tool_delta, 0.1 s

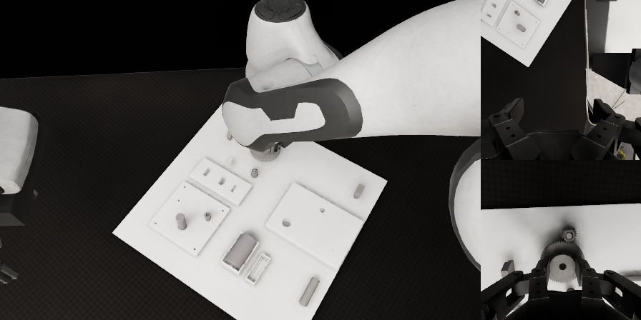R 55 724 464, 0 100 0, 81 0 -58, 31. L -243 449 167, 1 100 0, 2 0 -100, 85. Camera 771, 0 87 50, 100 0 0

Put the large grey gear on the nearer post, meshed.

R500499514501500500469
